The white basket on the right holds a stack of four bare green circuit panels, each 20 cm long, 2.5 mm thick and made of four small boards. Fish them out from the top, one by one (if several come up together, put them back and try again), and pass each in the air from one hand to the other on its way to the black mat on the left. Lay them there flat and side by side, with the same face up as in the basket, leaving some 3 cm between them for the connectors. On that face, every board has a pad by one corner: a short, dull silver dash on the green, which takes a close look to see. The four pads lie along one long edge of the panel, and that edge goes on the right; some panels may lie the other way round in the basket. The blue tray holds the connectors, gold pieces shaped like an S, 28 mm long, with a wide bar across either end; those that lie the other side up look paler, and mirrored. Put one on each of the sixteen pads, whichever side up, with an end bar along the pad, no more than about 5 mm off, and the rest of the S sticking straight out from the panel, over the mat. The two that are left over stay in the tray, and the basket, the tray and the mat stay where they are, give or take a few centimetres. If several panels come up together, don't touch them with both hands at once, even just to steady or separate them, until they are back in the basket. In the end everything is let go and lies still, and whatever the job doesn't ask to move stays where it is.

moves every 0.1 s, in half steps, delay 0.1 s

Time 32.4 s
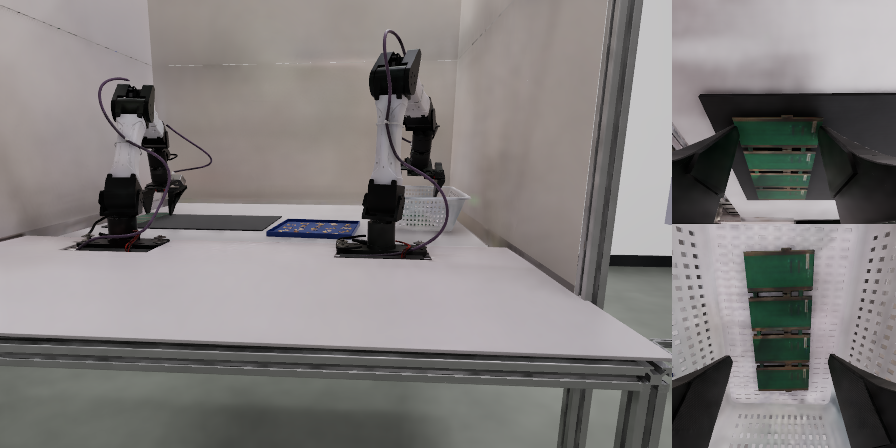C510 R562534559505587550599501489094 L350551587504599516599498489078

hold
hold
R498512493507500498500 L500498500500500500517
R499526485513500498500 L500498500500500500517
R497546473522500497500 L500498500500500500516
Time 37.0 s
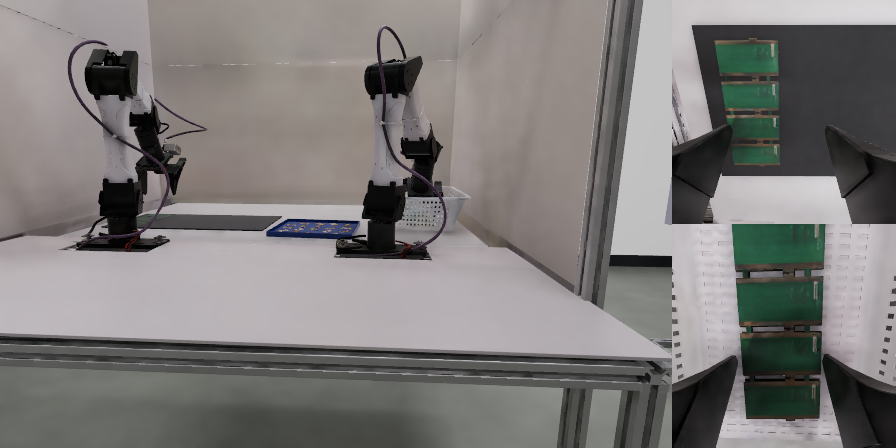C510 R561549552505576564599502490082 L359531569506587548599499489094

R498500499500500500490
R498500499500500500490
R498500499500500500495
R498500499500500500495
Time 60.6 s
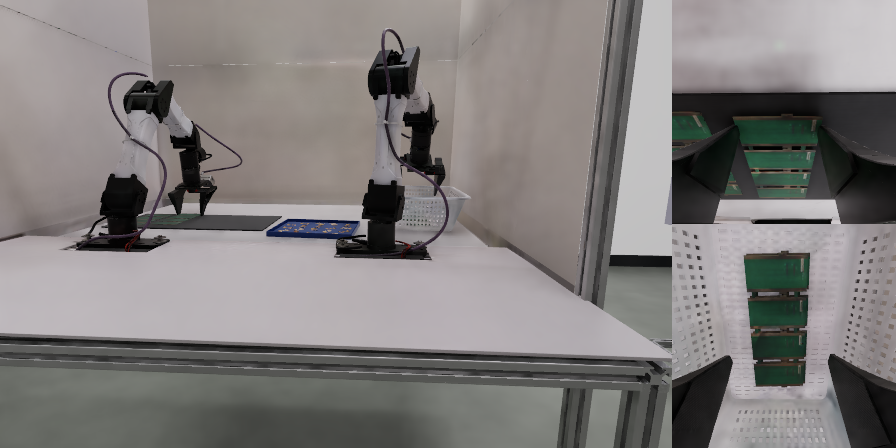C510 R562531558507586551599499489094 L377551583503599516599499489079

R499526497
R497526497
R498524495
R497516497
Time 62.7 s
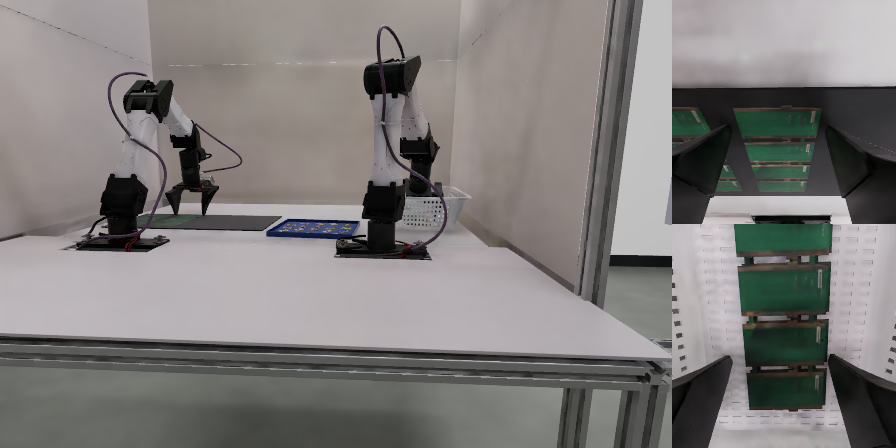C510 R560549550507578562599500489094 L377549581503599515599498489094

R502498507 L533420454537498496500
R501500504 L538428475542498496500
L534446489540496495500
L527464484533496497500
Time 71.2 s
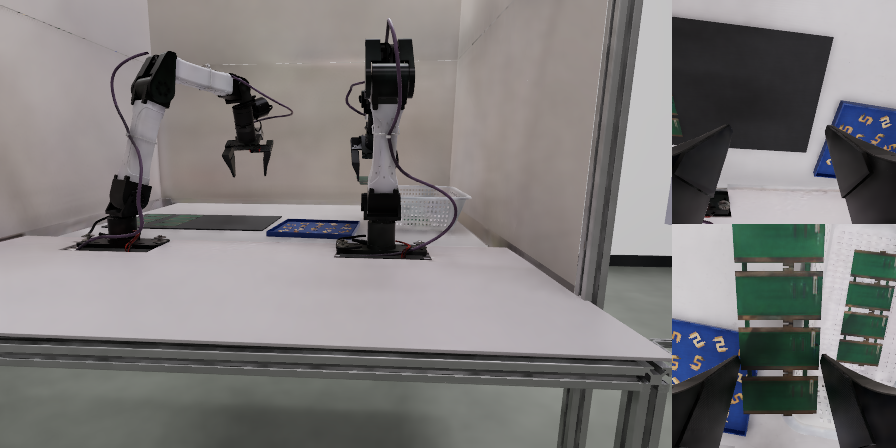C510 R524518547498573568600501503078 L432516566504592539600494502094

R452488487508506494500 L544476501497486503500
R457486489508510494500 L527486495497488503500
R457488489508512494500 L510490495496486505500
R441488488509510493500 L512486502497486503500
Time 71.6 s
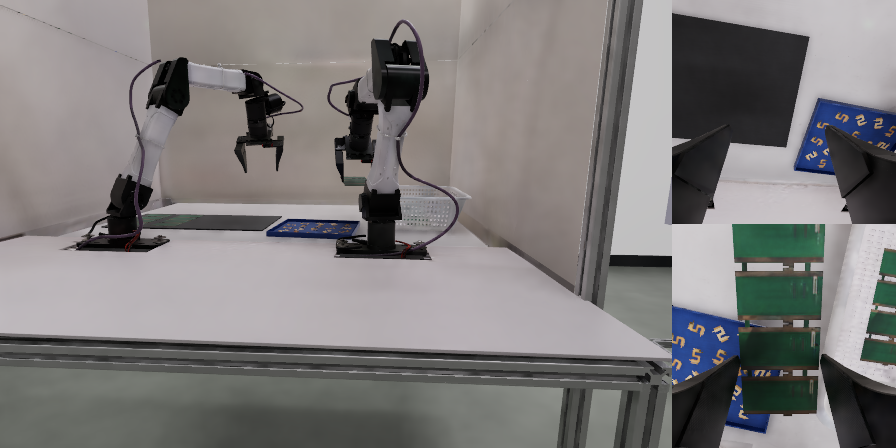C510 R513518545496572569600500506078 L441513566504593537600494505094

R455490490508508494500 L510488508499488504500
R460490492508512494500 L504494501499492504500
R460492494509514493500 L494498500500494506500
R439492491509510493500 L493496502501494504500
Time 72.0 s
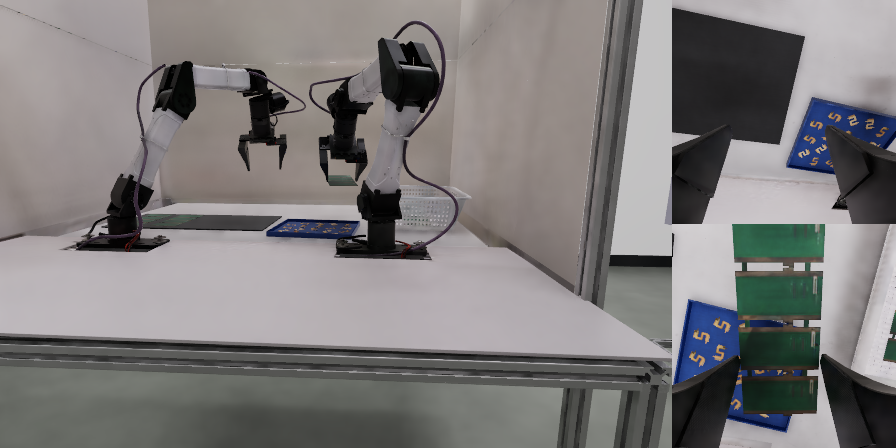C510 R501518542495571570600500508078 L443511566503593536599494509094

R455490497509508493500 L494496506503496503500
R459484502510512495500 L495494507503496503500
R454476509514512496500 L497496508
R435474509517510495500 L498498506
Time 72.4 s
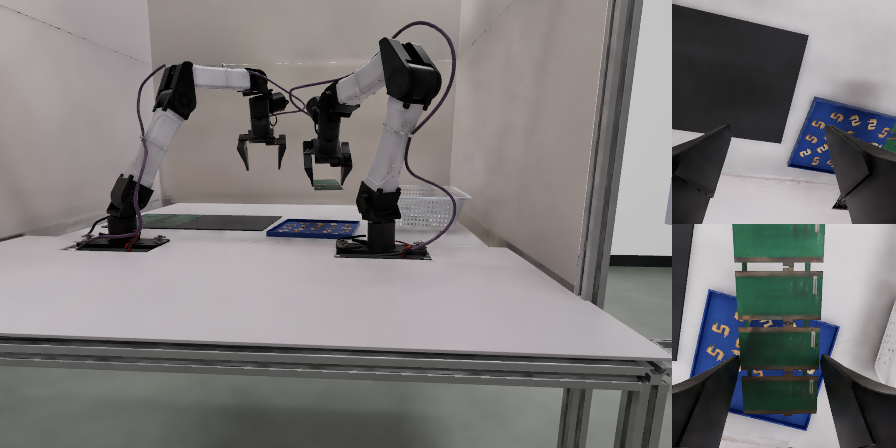C510 R491520539494572570599498510078 L442511566501593536599495510094

R448474509514508496500
R450474514516510497500
R447474519517512500500
R428476519518510498500
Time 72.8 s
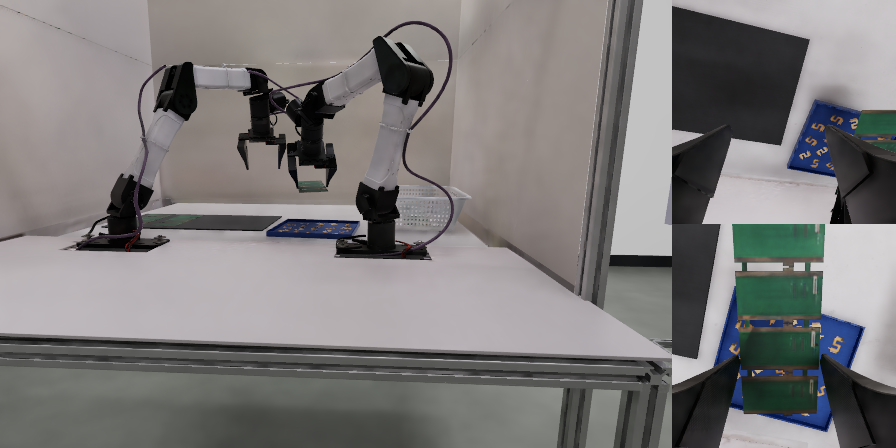C510 R480521538494571570599496513078 L442511566500593537599496511094

R441476517517508500500
R441476522519508500500
R441472524521510501500
R421472525521508501500
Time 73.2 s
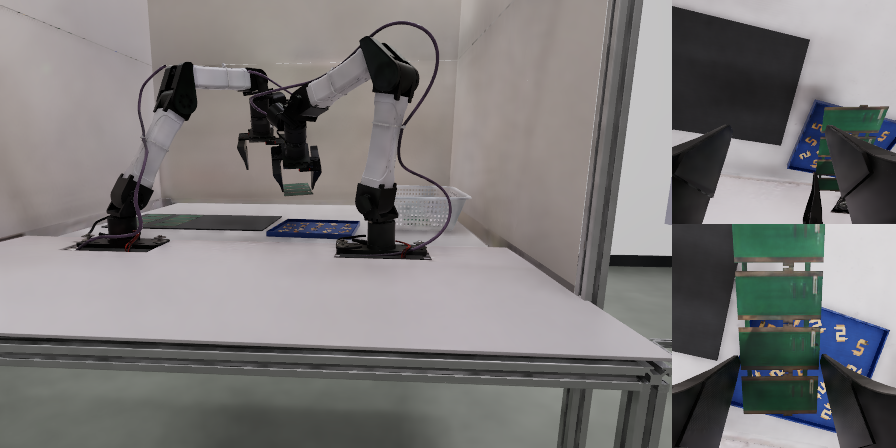C510 R470523537494571570599494514078 L442511566500593537599496511094

R434472523518506502500
R443474522518508502500
R453472524518508502500
R449470524518508502500
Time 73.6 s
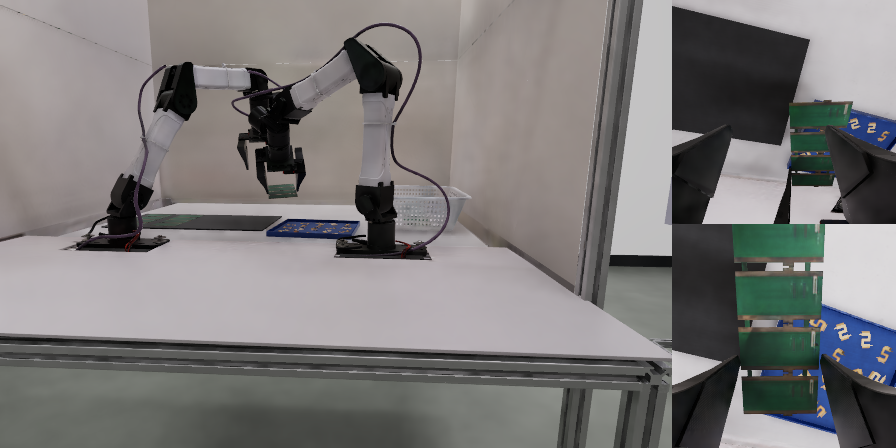C510 R459525537493569572599493515078 L442511566500593537599496511094

R448474520518506502500
R459472520516506502500
R471470522516508502500
R476468521516508502500
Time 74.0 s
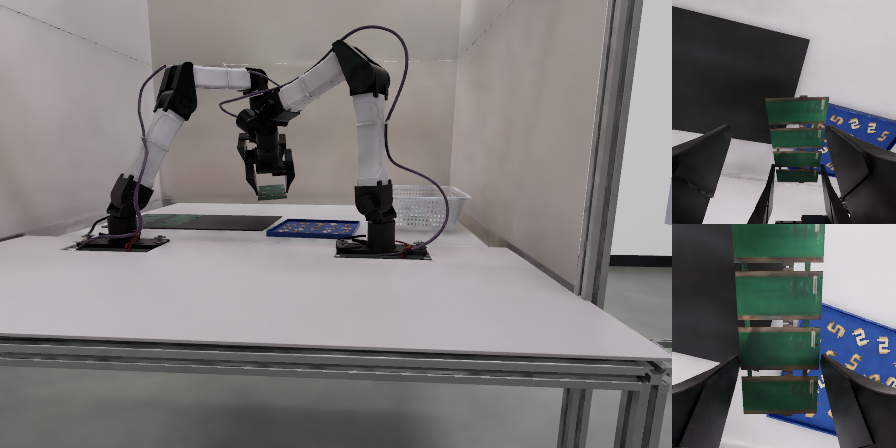C510 R451526538493569572598493516078 L442511566500593537599496511094

R480470521516508502500
R481472517515506501500
R483472517515506501500
R481470519515506501500
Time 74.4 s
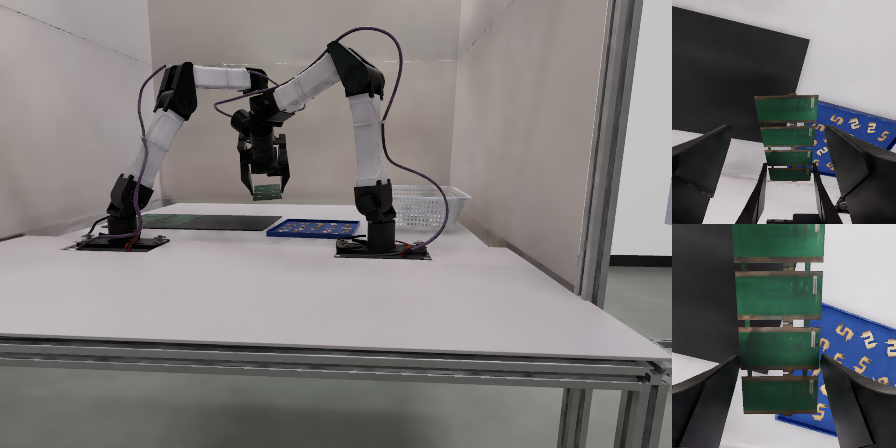C510 R448526538493568573598493516078 L442511566500593537599496511094

R481470519517506500500
R485470518515506499500
R494470517515506499500
R498468518515508501500
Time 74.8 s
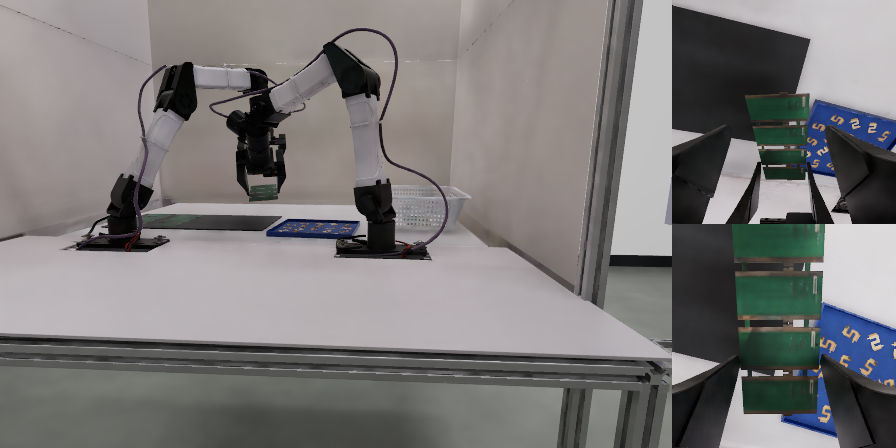C510 R446526538492567573598493517078 L442511566500593537599496511094

R500468519515508501500
R500468519515508501500
R500468519515506501500
R501472515513506500500
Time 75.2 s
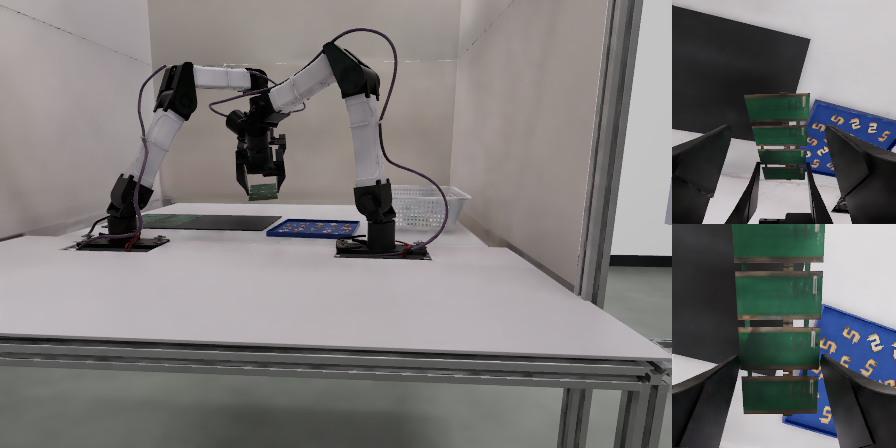C510 R445525539493566575599493516078 L442511566500593537599496511094

R502482511509504499500
R502488507506502500500
R501494503
hold
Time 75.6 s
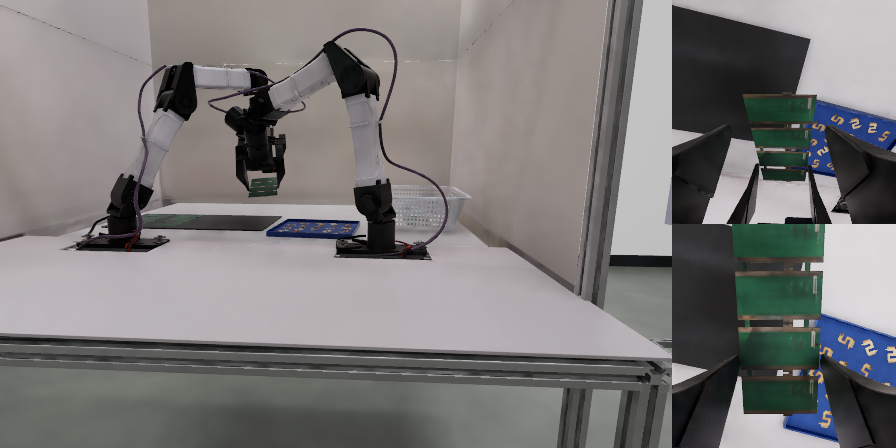C510 R446523540494563578599493513078 L442511566500593537599496511094

hold
hold
hold
hold
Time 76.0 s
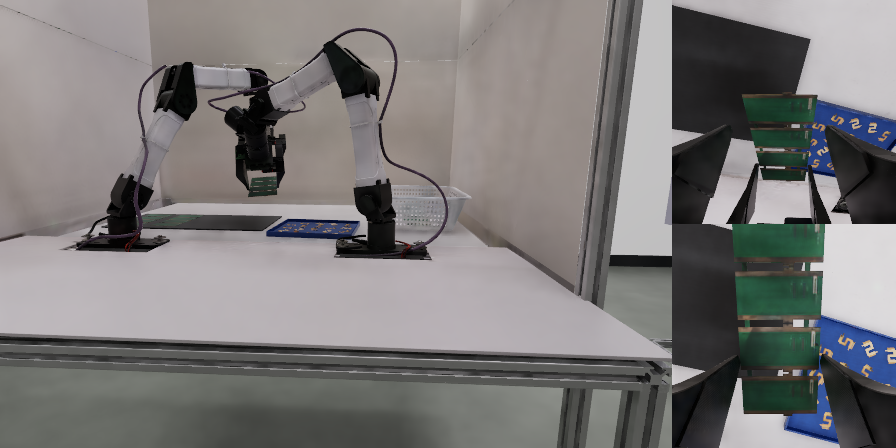C510 R445522541494562578599493513078 L442511566500593537599496511094

hold
R503502497 L500502500
R503502497 L499506502499498496500
R503502497 L499512502
R503502497 L498512506499498491500
L497508508501498490500
L499502510504498489500
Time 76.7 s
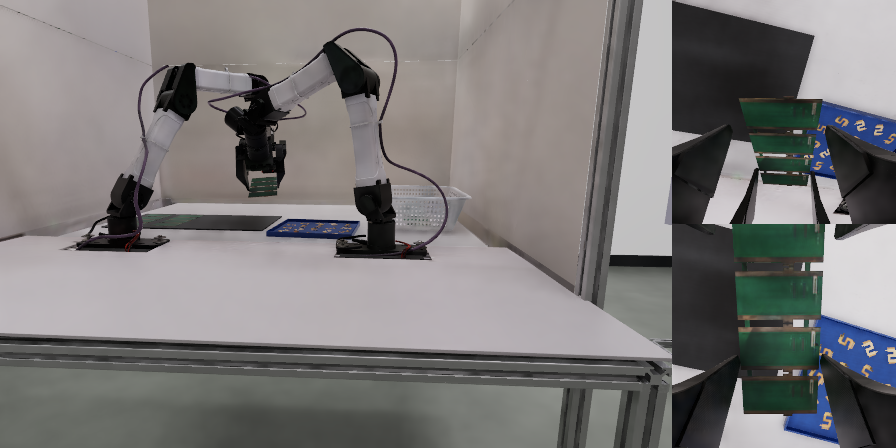C510 R446523540495562578599493513078 L442516566499594534599497511094

L498490512506496489500
L497480514508496488500
L497476516510496489500
L495482513508498490500
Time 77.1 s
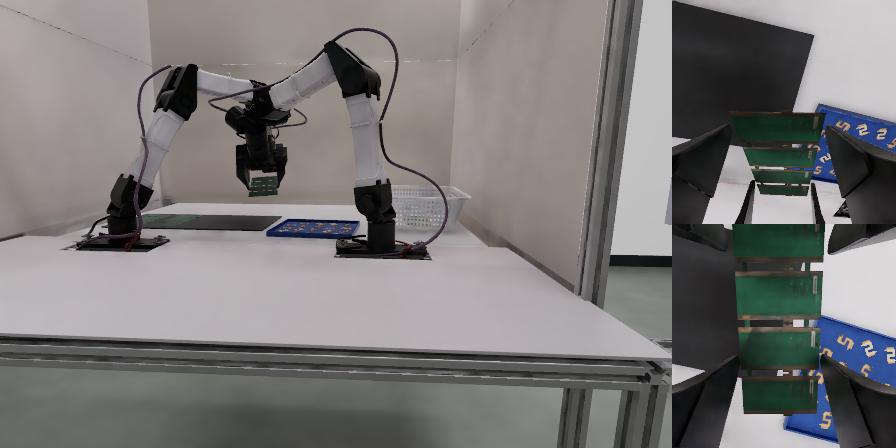C510 R446522540494562578599493513078 L443521566500595533599497511094

L494476511507498492500
L494472511508498490500
L494472511507498492500
L493472508507498492500
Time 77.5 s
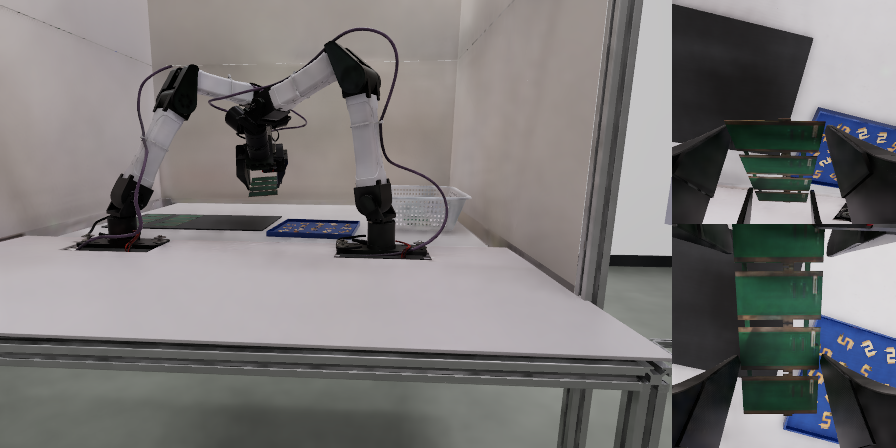C510 R446522540494562578599493513078 L443523566500594533599496511094

L493468508507498492500
L491468507507498492500
L491466507506498494500
L491464507506498494500
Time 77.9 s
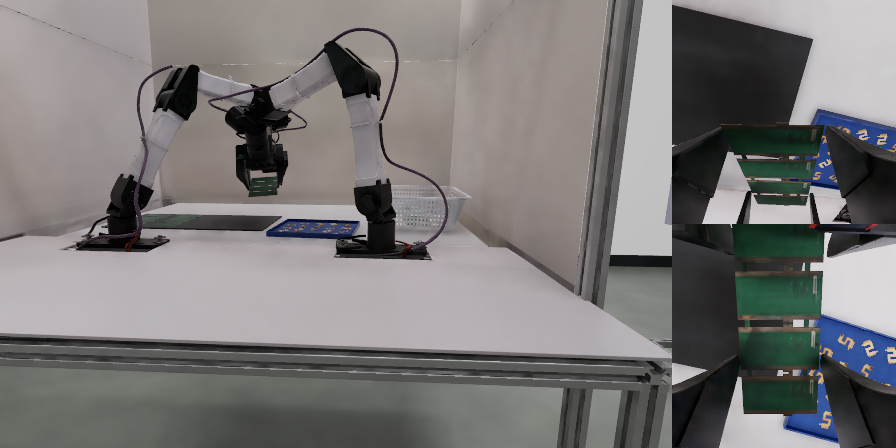C510 R445522540494562578599493513078 L443524567501594533599496511094

L491462507506498494500
L492464506506498494500
L494470504506498494500
L499480502
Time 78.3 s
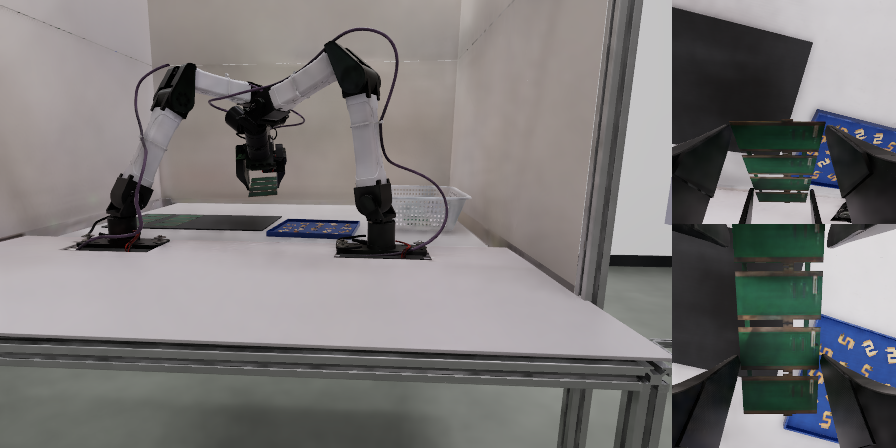C510 R445522540494562578599493513078 L442521567502594535599493512094

L502496501
L502508501
L502510501
L502510501
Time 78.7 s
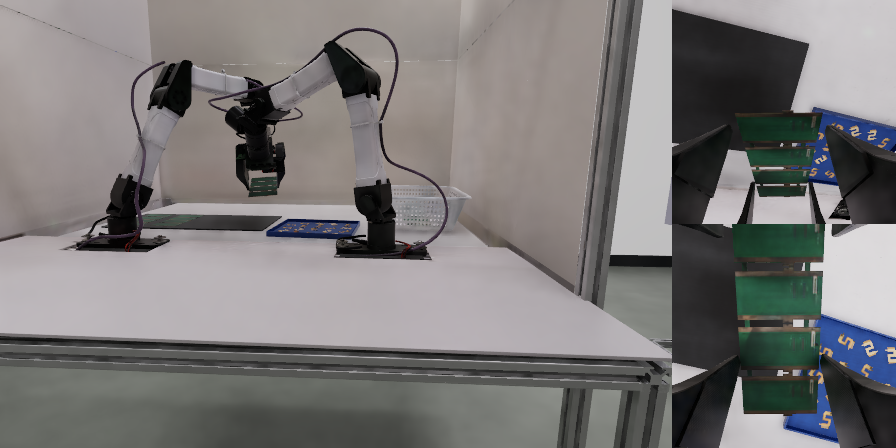C510 R445522540494562578599493513078 L442518567504593537599491512094

L502508501
L502508501
L502508501
L502508501
L502508501
L502508501
L502508501
L502508501
L502506501
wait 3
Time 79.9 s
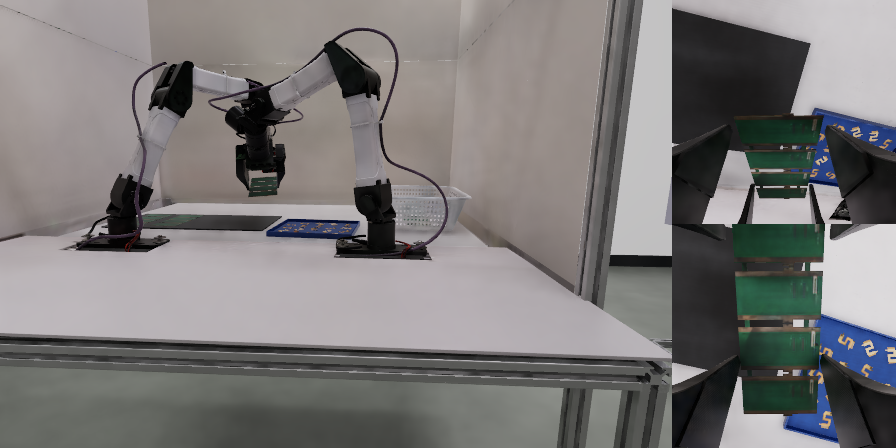C510 R445522540494562578599493513078 L442519568503593536599492512094

hold
L500498500500500500460
L500498500500500500460
L500498500500500500460
L500498500500500500460
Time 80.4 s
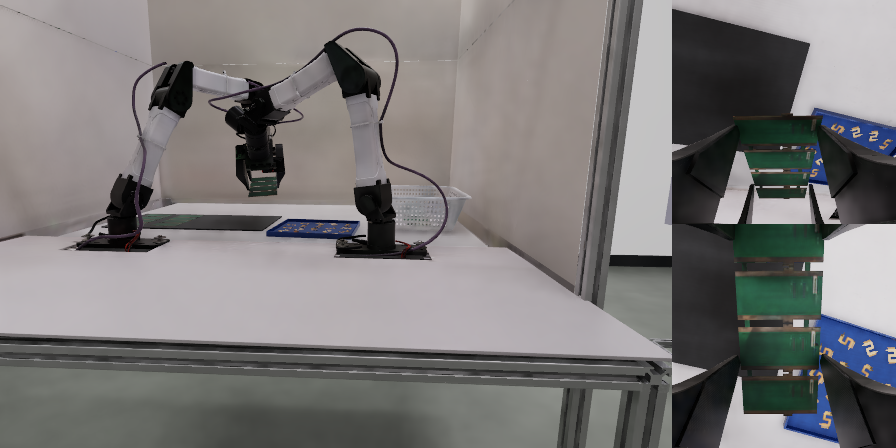C510 R445522540494562578599493513078 L442519568503593536599492512078

L500498500500500500460
L500498500500500500460
hold
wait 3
R500500500501500498517
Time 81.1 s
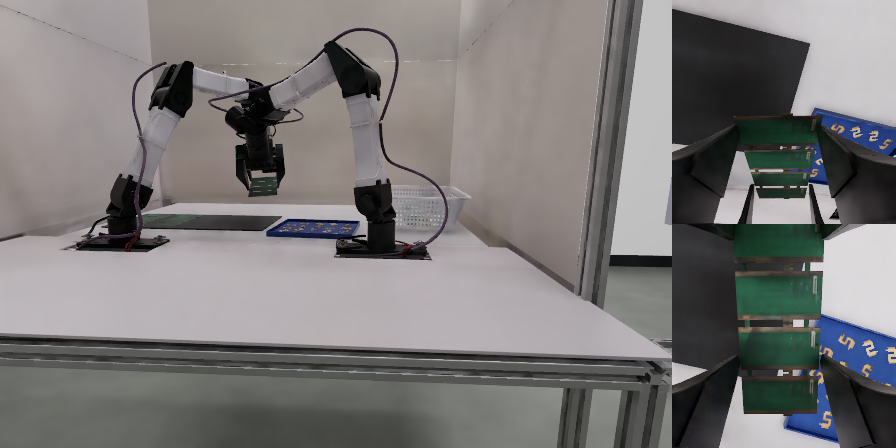C510 R445522540494562578599493513078 L442519568503593536599492512078

R500500500501500498517
R500500500501500498514
hold
hold
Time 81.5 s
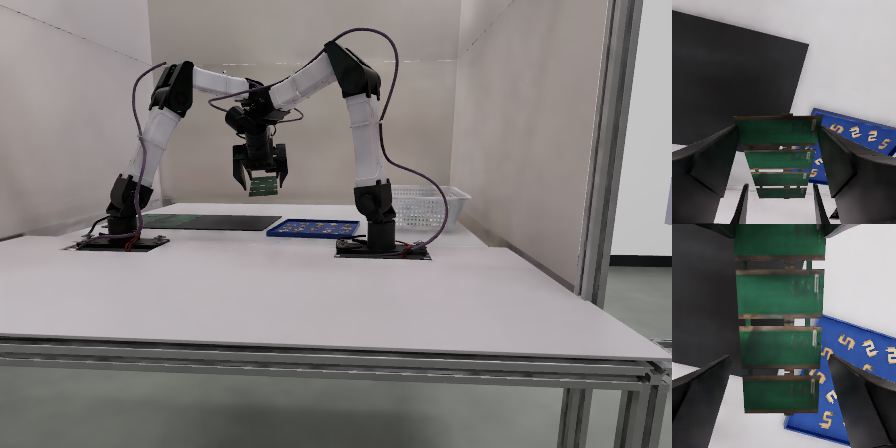C510 R445522540494562578599493513094 L442519568504593536599492512078

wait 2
R504490489
R505480479498502499500
R532470475496504501500 L485508505
R557458478495506502500 L473514512
R579454498495510509500 L454526518497502501490
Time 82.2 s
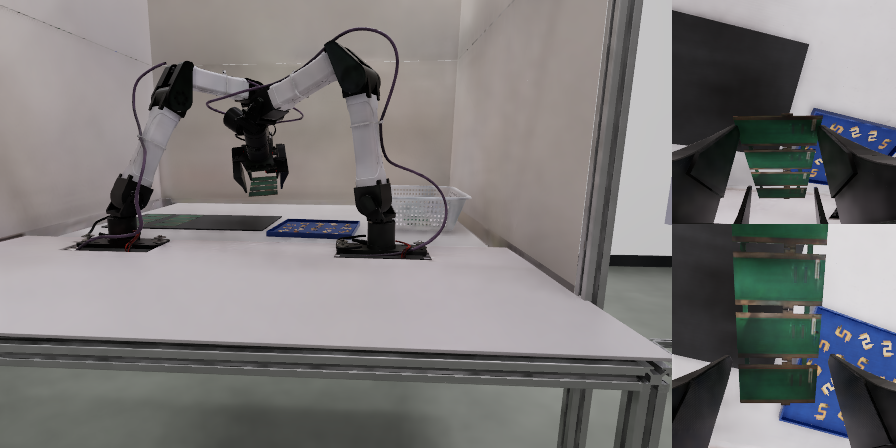C510 R447522537495564576598490515094 L442519568503593536599492512078

R594466510493512508500 L436534524495506502490
R603492521487512506500 L433530527498510499490
R598508522484508503500 L432522529499516497490
R591512517482502502500 L436520526497520497490
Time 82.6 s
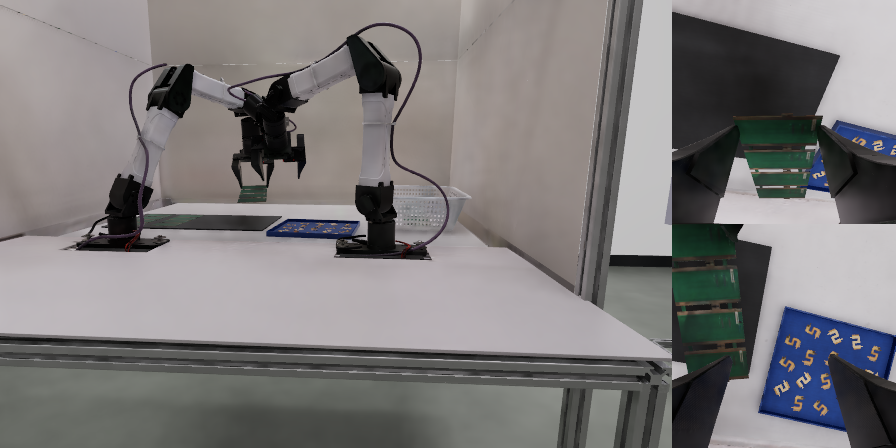C510 R461516539499565576600494507094 L432527571500595530599496513078

R588506516482500502500 L436518526497524497490
R583502517483500505500 L434520523495524496490
R583502517483498505500 L433528521492526497490
R581506516483498505500 L434532519492526499490
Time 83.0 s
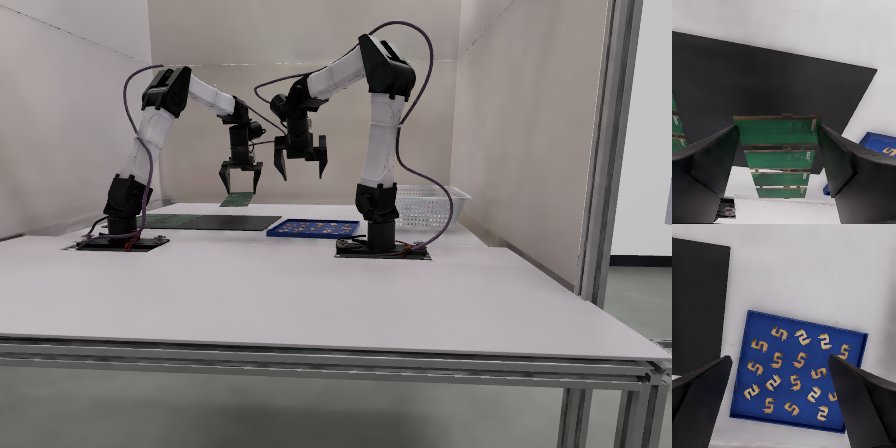C510 R476516544503569572600494502094 L421532575501597526600497507078

R582506514483496505500 L438542518492526499490
R580506513485496505500 L442554515489526500490
R581506512485496505500 L442566514487524502490
R580506509487494506500 L454568511489522502490
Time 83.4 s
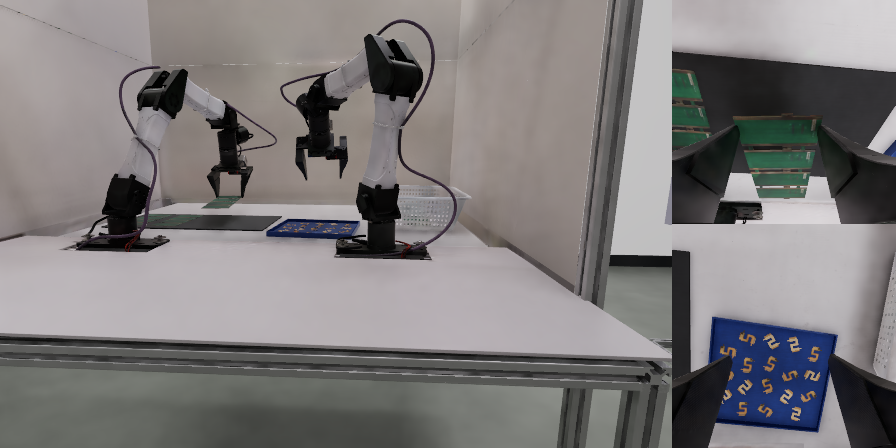C510 R491516548505574567600495498094 L411536579503597522600498498078

R578508506489494507500 L464566506491518501490
R578508506489492507500 L473560503494516500490
R578508506491492507500 L487548502496512499490
R575504510491492507500 L491542501497508497490
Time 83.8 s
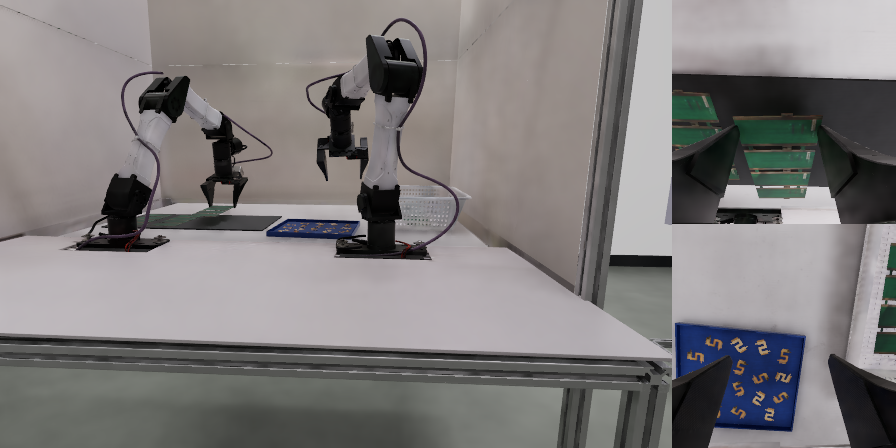C510 R506517550507577563600495495094 L405544581502598518600499492078

R575506510493490508500 L496538499497506497490
R545502505495490509500 L498530495
R544502507495490509500 L498528495
R547500510495490509500 L496524492
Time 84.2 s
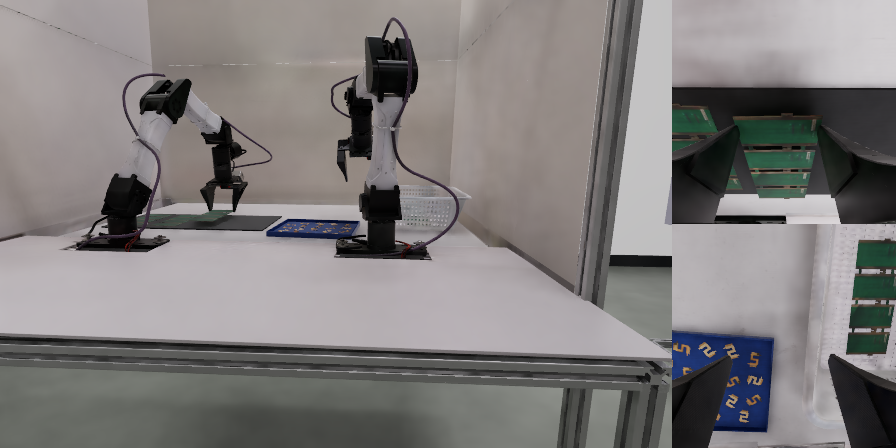C510 R520518551508580560600495492094 L405547581503598517599499490078

R566500517495492509500 L496524494
R581498524495496507500 L496522492
R577496527497492508500 L496520492
R575494529499492508500 L497518490
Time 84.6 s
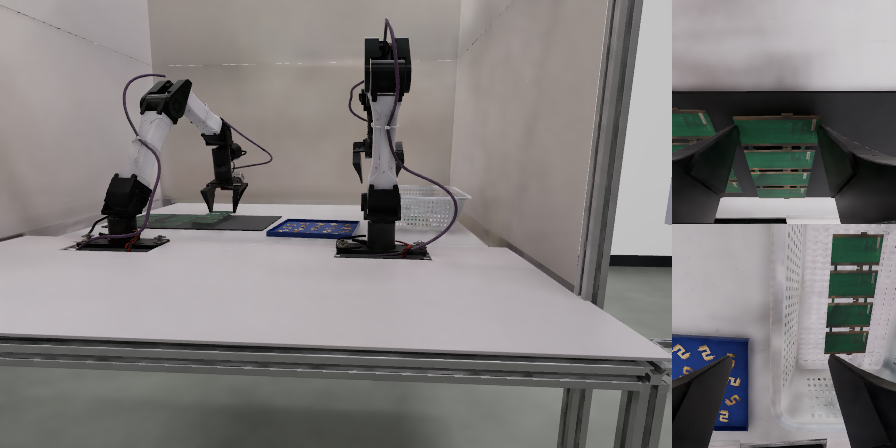C510 R532519552509583556599496490094 L405548582503598518599498489078

R575494529499492508500 L495518490
R577494529499492508500 L495518490
R577494529499492508500 L496514492
R577500527499492508500 L499508497
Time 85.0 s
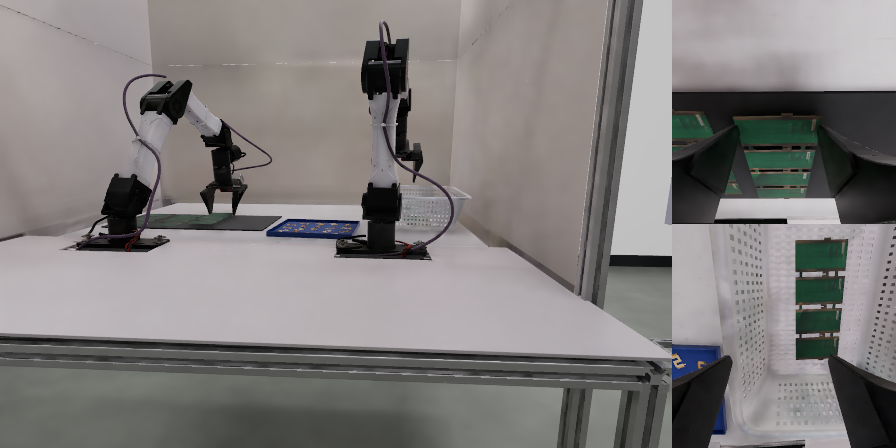C510 R546520555509584553599496489094 L404550581504599516599498489078

R578508525499492508500
R563510525499492508500
R539526520501492509500
R517534519503492510500
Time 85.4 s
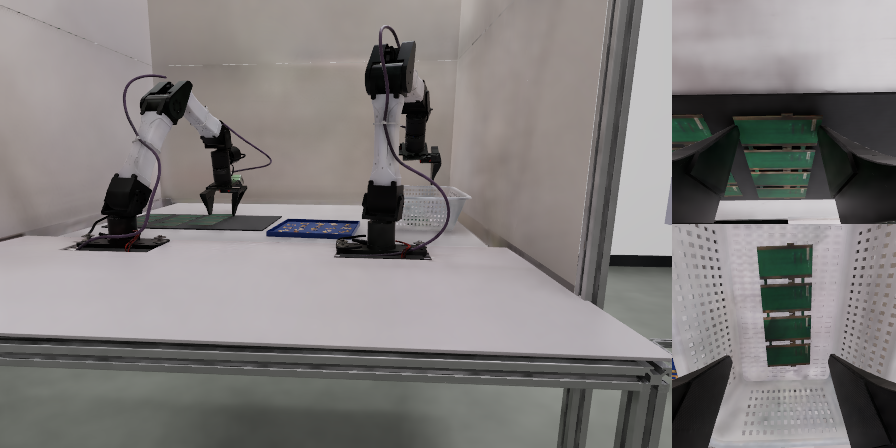C510 R559523557509587549599496488094 L404551581504599516599497489078

R505538517506494508500
R504542518506496508500
R505542517506496508500
R504534518506498506500
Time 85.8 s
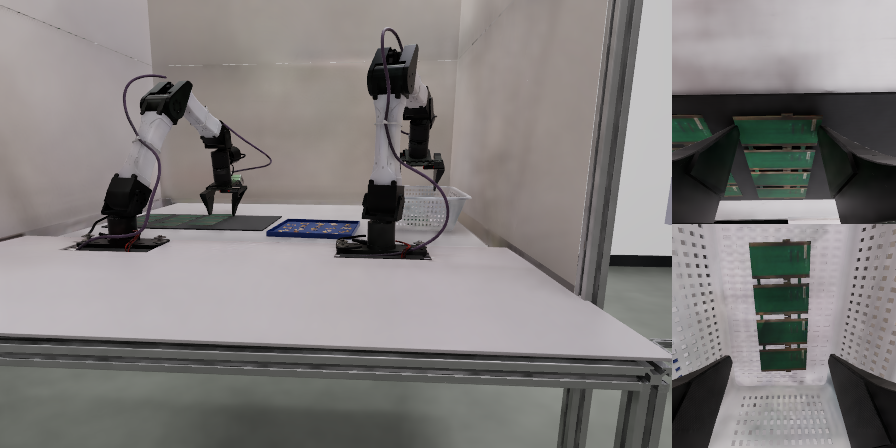C510 R561528557508588547599497489094 L404551581505599516599497489078

R503528516508498507500
R501524515509498505500
R499524515508498507500
R499526515506498506500
